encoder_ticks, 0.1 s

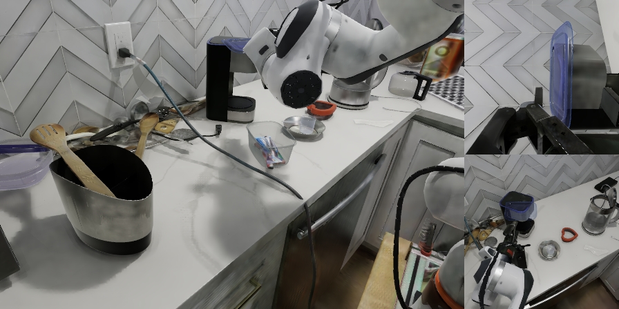R joints -78 -34 61 -138 -120 155 65, 565 -219 261, 64 -77 -6, -5 4 -100, 64. Camera 158 514 455, 48 -71 -52, -81 -58 5
1161,1663,2736,477,688,3806,2790,64

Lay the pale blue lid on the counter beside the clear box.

1160,1666,2736,483,677,3803,2805,64
